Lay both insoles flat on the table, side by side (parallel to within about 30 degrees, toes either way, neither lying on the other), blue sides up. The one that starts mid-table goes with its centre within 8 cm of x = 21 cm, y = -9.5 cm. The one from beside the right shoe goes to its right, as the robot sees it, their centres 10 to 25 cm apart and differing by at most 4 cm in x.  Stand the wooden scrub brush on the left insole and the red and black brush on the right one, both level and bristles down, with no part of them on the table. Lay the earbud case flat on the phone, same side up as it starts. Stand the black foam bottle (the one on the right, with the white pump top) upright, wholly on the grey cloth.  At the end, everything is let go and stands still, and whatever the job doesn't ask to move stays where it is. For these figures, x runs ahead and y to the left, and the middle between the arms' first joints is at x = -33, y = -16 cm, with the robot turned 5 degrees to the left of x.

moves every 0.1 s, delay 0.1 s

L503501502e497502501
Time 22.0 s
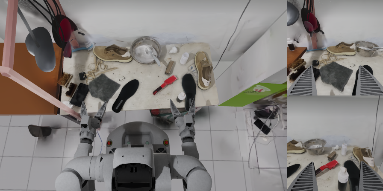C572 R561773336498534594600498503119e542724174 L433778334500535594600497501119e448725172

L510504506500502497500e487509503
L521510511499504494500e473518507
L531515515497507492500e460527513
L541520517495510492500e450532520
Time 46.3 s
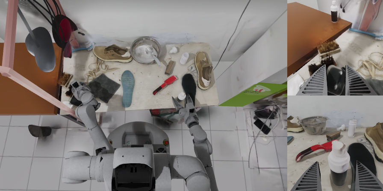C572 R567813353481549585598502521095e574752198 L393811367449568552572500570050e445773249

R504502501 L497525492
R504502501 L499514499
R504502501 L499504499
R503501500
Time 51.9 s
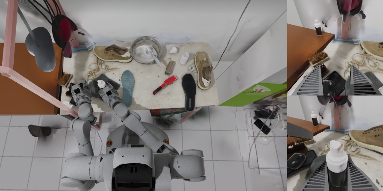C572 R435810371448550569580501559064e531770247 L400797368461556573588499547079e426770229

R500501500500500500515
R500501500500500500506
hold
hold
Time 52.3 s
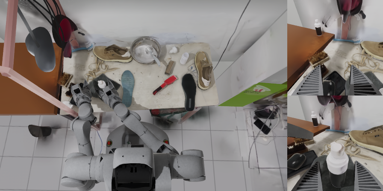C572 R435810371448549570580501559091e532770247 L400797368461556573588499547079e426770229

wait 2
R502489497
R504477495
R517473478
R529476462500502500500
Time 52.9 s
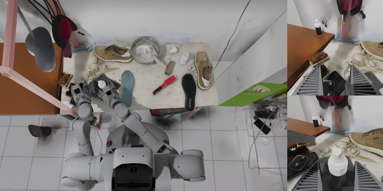C572 R436804369447549569580502560091e533770245 L400797368461556573588499547079e426770229

R537481452499503499500
R538483450499503499500
R546484457499504499500
R553487463499506499500
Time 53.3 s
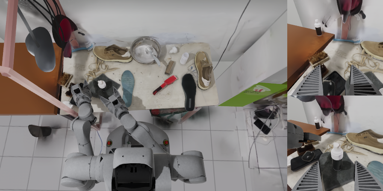C572 R448795352449549571582503558091e541770230 L400797368461556573588499547079e426770229

R561496488499509498500
R563504508498511498500
R561509525498512498500
R554511530498512499500
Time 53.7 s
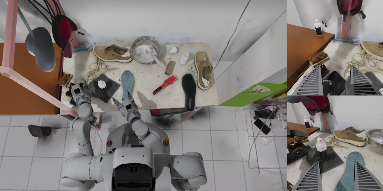C572 R472793350459551576588502547091e548768220 L400797368461556573588499547079e426770229

R551511534498512500500
R550511535498512500500
R550510537499512500500
R550509538499511500500
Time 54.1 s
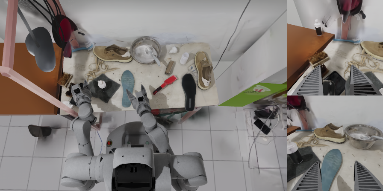C572 R493799364473553580595502531091e545769223 L400797368461556573588499547079e426770229

R550508538499511500500
R550508538499512500500e484503524
R550509538499512500500e484502526
R552509538499512500500
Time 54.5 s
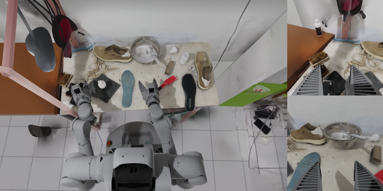C572 R513803379486555582599502516091e540770231 L400797368461556573588499547079e426770229

R552507539500512500500
R551506540500512500500
R550506539500512500500
R549505539499512500500
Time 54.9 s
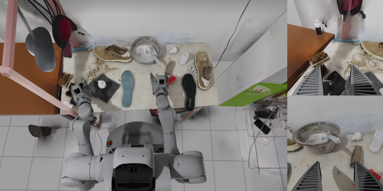C572 R534808393500556583600502499091e536771243 L400797368461556573588499547079e426770229

R539503532500509500500
R529501525500507500500
R516500513500504500500
R506497506
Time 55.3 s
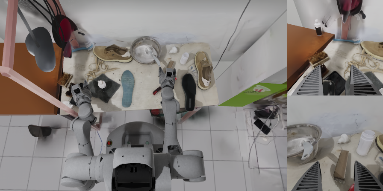C572 R548811404509557581599501488091e535770254 L400797368461556573588499547079e426770229

R502497502
R503498502
R503498502
R502499501
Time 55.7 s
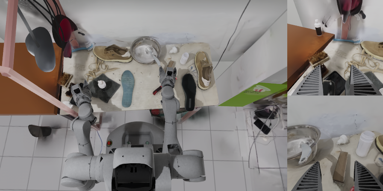C572 R548810405510557581599501487091e534770255 L400797368461556573588499547079e426770229

hold
hold
hold
R505508500500503500484
R508516501500506500484
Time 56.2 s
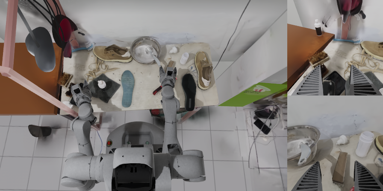C572 R549810405510557581599502486087e534770255 L400797368461556573588499547079e426770229

R506521503500504500492
R503524504
R502515502
R501506500e506502499
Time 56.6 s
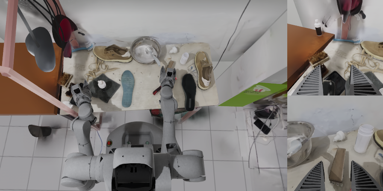C572 R550818406514557581598502482073e533770256 L400797368461556573588499547079e426770229

Re506502499
hold
hold
R498500500
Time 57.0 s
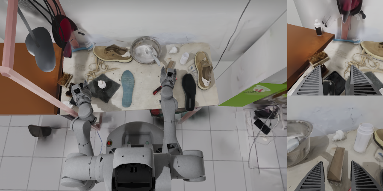C572 R551818407514557581598502482073e534770256 L400797368461556573588499547079e426770229

hold
hold
hold
R499500500500500500460
R499500500500500500460
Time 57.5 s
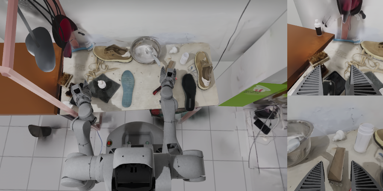C572 R551818407514557581598501482065e534770256 L400797368461556573588499547079e426770229

R500500500500500500460
R500501499500500500465
R500501499500500500465
R500500500500500500465
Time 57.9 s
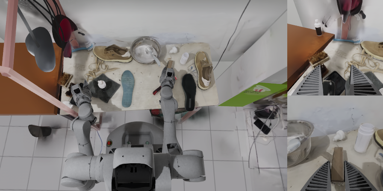C572 R551818407514557581598502482036e534770255 L400797368461556573588499547079e426770229

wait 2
R497488498
R495475496
R475476482500497500490
R458484468500495500490
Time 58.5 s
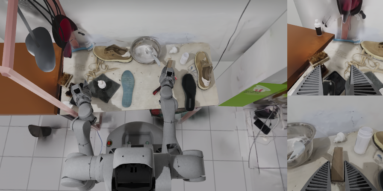C572 R548813405513557581599501483036e533770253 L400797368461556573588499547079e426770229

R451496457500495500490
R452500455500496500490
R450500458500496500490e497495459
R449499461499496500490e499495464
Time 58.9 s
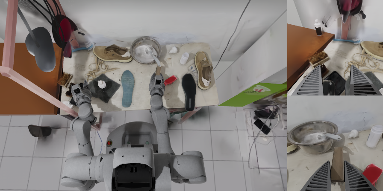C572 R527810389507557582600502491036e530768239 L400797368461556573588499547079e426770229

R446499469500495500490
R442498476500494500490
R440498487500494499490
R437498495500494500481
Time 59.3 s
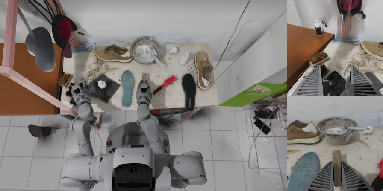C572 R503810377500557582600502499010e528766230 L400797368461556573588499547079e426770229

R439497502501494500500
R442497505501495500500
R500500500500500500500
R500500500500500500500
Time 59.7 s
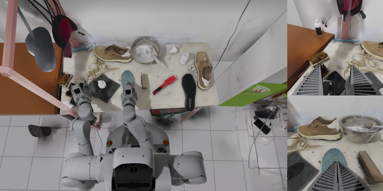C572 R482810375493558581600502507000e522764232 L400797368461556573588499547079e426770229

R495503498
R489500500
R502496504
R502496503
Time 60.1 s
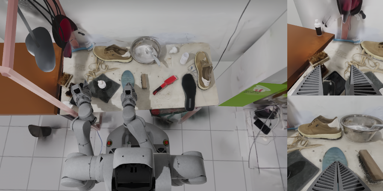C572 R480811374493558581600502508000e522764231 L400797368461556573588499547079e426770229

R502497503
R502497503
R512494503501500500540
R522492503501499500540
R537489501500497500540
R544488498500496500540
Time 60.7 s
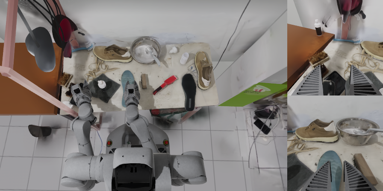C572 R487808376492557582600502508039e525766232 L400797368461556573588499547079e426770229

R549489498500495499532
R548494498500495500516e539512500
R531508498500497500500
R512522497
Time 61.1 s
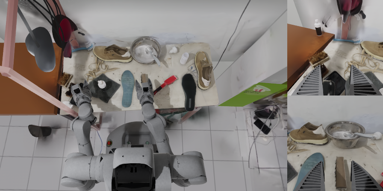C572 R506804377488556582599502513074e537770232 L400797368461556573588499547079e426770229

R500519496
R500509497
R498503498
R498503498
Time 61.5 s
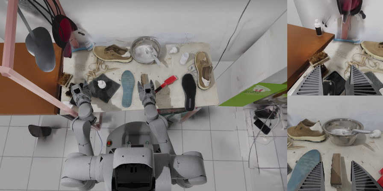C572 R507808377488556582599501514074e540770230 L400797368461556573588499547079e426770229

R498503498
R498502498
R499502499
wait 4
R500510501500501500500
R499520503500503499500
R500525503499504499500
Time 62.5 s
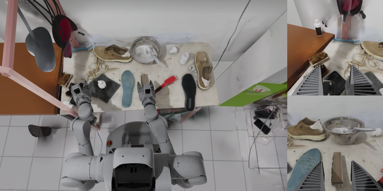C572 R507811377488556582599502513074e540770230 L400797368461556573588499547079e426770229

R499523503500505500500
R500512503500503500500
R499504501
hold
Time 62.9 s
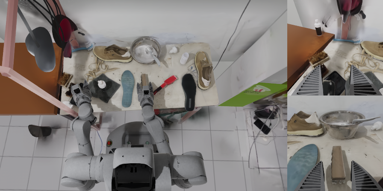C572 R507819378492557582600502509074e538769229 L400797368461556573588499547079e426770229

R501499501
R501498501
R501498501
R501498502
R501498502
hold
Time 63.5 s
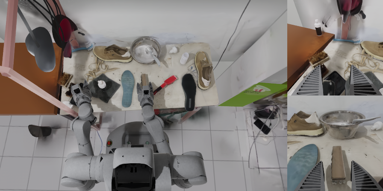C572 R507819378492557582600502509074e538769230 L400797368461556573588499547079e426770229

hold
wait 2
R500500500500500500460
R500500500500500500460
R500500500500500500460
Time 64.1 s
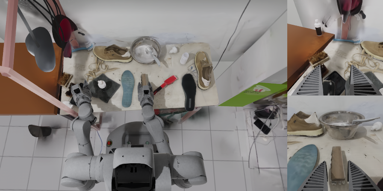C572 R507819378492557582600502509047e538770230 L400797368461556573588499547079e426770229

R500500500500500500464
R500500500500500500464
R500500500500500500464
hold
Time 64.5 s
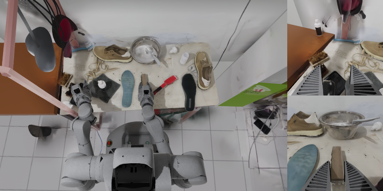C572 R507819378492557582600502509037e538769230 L400797368461556573588499547079e426770229

hold
R498490500
R497480499
R480477499
R464480498
R450487498
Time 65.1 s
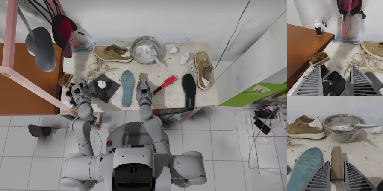C572 R502812377492557582600501509037e534769231 L400797368461556573588499547079e426770229

R447493498
R451499499
R458503500
R477512500
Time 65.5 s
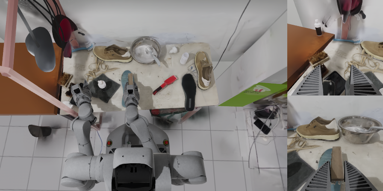C572 R482811375492558581600501509037e525766232 L400797368461556573588499547079e426770229

R492517501e507504505
R501511501e510505504
R501504502
hold
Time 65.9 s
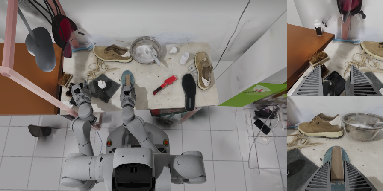C572 R479815375492557582600501509037e525766234 L400797368461556573588499547079e426770229

hold
hold
hold
hold
hold
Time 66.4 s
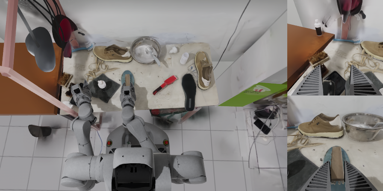C572 R478815376492557582600501509037e525766234 L400797368461556573588499547079e426770229

hold
R500500500500500500540 L500500500500500500523
R500500500500500500540 L500500500500500500523
R500500499500500500540 L500500500500500500513
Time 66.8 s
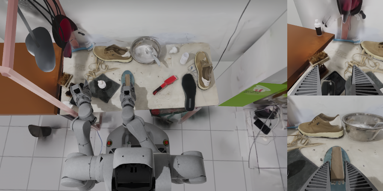C572 R478815376492557582600501509053e525766234 L400797368461556573588499547094e426770229

R500500499500500500538
R500500500500500500529
R500500500500500500515
hold
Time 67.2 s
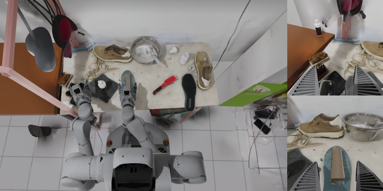C572 R478815376492557582600501509102e525766234 L400797368461556573588499547101e426770229

hold
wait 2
R501487500 L507498492500502494500
R502475499500501500500 L515495485501504489500
R519470494498502500500 L526493474502507481500
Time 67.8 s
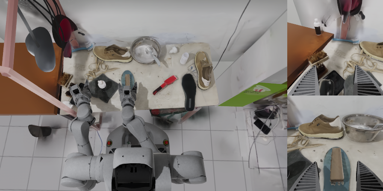C572 R479812375492557582600501508103e525766233 L401796367465557574589495546101e427770227

R537471489497502499500 L533492467502509475500
R554487484497503499500 L537490464502509473500e507492472
R560502480497503499500 L539489466502510473500e487486466
R562509477496502499500 L536490466502510471500e478482464
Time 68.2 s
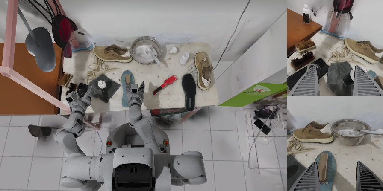C572 R494803372496559581600501505103e527766230 L415791357494560580587464534101e431768218

R561509477496502499500e530505481 L536489466502511469500e474477461
R561509478497502499500e531503481 L536489469502511468500e472476464
R563508478497502499500 L533493475501510471500
R561509477496501499500 L533493482501509472500
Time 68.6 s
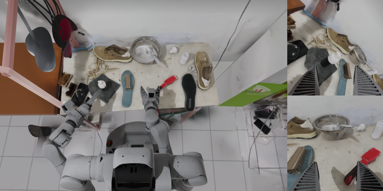C572 R520805365499562578600501501103e538768224 L432785346530550581568429519101e423761206

R560508477496501499500 L534491485501509473500e479486490
R559508477497501499500 L535490489502510473500e476488495
R559508477497502499500 L536491491501510472500
R559508477496502499500 L535490495501510472500
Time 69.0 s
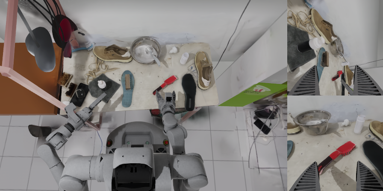C572 R545808358502565576600500498103e548767217 L447780341557530576537407508101e416757203

R558507478496502500500 L536488498503510473500
R558508478496502500500 L529489501503508479500e487504516
R558509478496502500500e530492486 L521493500501506484500e486500512
R556512479497501499500e532490485 L508498501500503493500
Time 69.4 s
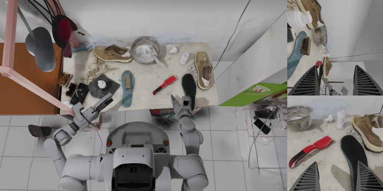C572 R570810351505568573600500494103e557765213 L460775340573504569504400502101e413759209

R556515480497501499500 L502501501
R535524485497501499500 Le486490496
R514530492 Le481487494
R504520496 L500503498
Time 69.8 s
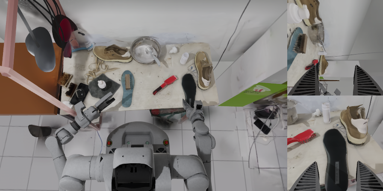C572 R587816346506570571600499492103e566762208 L462774341574501567500400501101e409758210

R503508497 L501503498
R501502499
R501502499
R501502499e505498498
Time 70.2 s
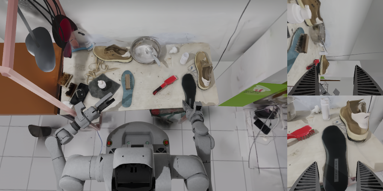C572 R588819345507570571600499492103e566761207 L462775341574502567500400502101e407756209

hold
hold
hold
hold
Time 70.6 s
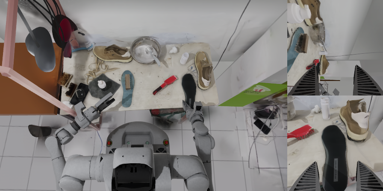C572 R588820345507570571600498493103e567761206 L462775341574502567500400502101e406756209

R500502500
R499504500
R499506501500501500500
R500504501
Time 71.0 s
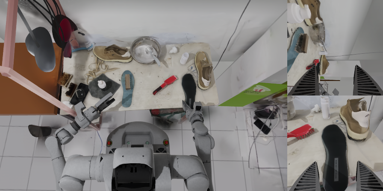C572 R587821345506570571600499492103e567760206 L462775341574502567500400502101e406756209

R502503501
R502503503
R501504503501501500500
R502502503
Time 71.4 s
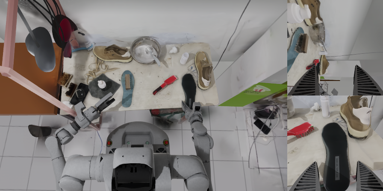C572 R587823345507571570600499492103e567761206 L462775341574502567500400502101e406756209

R502501502
R502501501
R502501501
R502501501
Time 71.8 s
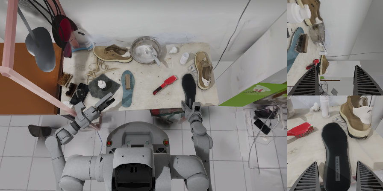C572 R587824345507570571600499491103e566761206 L462775341574502567500400502101e406756209

hold
R502501500
R502501500
R501502500
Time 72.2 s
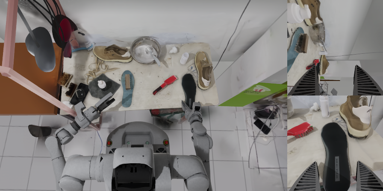C572 R587824346507570571600499491103e566761206 L462775341574502567500400502101e406756209

hold
R501501500
R501501501
R501502500
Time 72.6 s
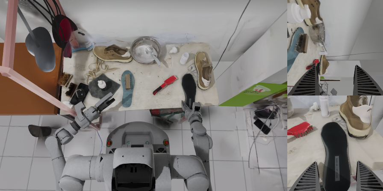C572 R587825345507570571600499491103e566760206 L462775341574502567500400502101e406756209

hold
R500500500
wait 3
R500499500
R500498500
R500498500
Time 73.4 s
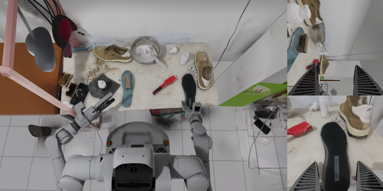C572 R587825346507570571600499491103e566760206 L462775341574502567500400502101e406756209

R500498500
R501498501
hold
hold
hold
